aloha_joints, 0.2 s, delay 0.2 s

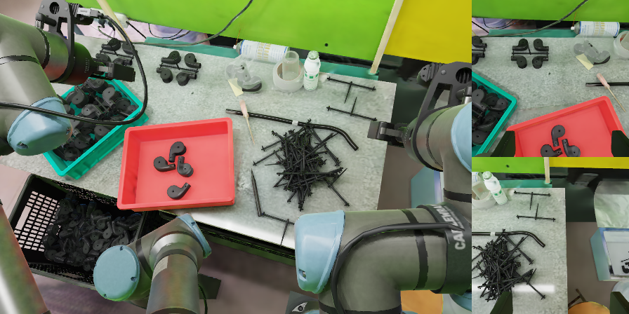R joints -72 -54 -112 -79 83 15, 367 -287 412, 46 1 -89, 1 -100 0, 88. L joints -45 -55 -109 -85 72 40, 379 300 426, 49 2 -87, 3 -100 0, 88. Camera 62 -150 957, 33 24 -91, 29 -95 -15
[-0.784, -0.953, -1.900, -1.483, 1.255, 0.695, 1.00, -1.265, -0.936, -1.954, -1.381, 1.457, 0.262, 1.00]

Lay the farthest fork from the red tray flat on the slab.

[-0.850, -1.081, -1.997, -1.340, 1.330, 0.630, 1.00, -1.265, -0.936, -1.954, -1.381, 1.457, 0.262, 1.00]
